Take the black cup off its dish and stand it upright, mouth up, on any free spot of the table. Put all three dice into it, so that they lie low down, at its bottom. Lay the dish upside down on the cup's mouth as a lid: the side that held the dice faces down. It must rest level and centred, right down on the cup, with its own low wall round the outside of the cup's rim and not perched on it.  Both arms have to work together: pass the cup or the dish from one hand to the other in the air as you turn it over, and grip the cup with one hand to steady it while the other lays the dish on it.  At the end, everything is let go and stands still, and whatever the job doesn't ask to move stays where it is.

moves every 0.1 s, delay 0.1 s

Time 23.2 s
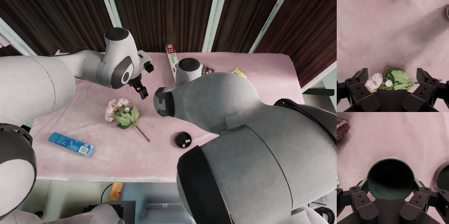C566 R515700343500600499501499400073e530560258 L461679356500600499566500425085e428558258

R499511505
R499511505
R499511504
R499511504
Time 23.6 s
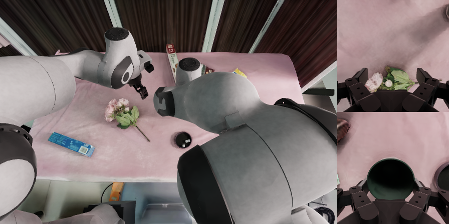C566 R515700343500600499501499400073e530560258 L461679356500600499566500425085e428558258

R499511504
R499511504
R499511504
R499511504
R500511504501498499514
R500511503501498499512
R500511503501498499512
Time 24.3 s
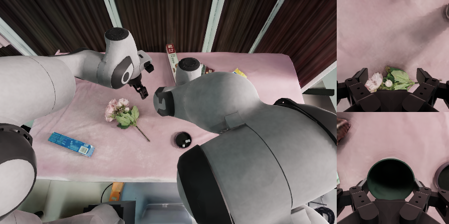C566 R515701343500600499501499400075e530561259 L461679356500600499566500425085e428558258

R500509503501498500507
R499503504
R499496504
R499492503
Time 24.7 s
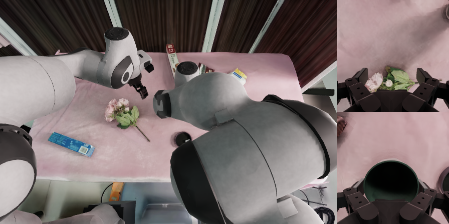C566 R515705344501600499502499400085e528562261 L461679356500600500566500425085e428558258

R499492501
R499494498
R499495496
R499496495
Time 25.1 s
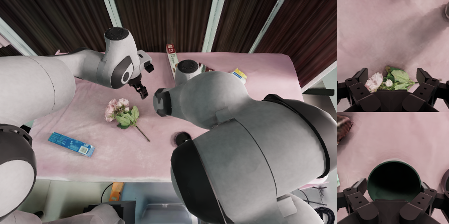C566 R515704346500600501503501400085e528562261 L461679356500600499566500425085e428558258

R501492494
R503489493
R508479491
R512470489
